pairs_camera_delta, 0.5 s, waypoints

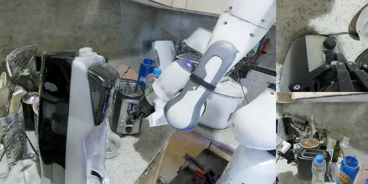R -25 124 729, -51 59 62, -78 -1 -63, 0. Camera 514, 16 -90 -41

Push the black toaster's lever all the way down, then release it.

position x=-1 y=+11 z=+9 rotation rx=+0.2 ry=-0.4 rz=-0.9
